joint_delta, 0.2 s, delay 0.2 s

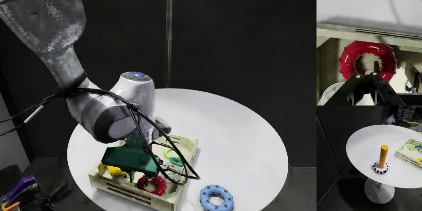R joints -44 24 24 -142 -22 161 -31, 445 -124 38, -1 3 -100, -51 86 3, 45. Camera 175 -487 548, 61 63 -48, 72 -70 0

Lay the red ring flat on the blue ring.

R546522455514462514543501
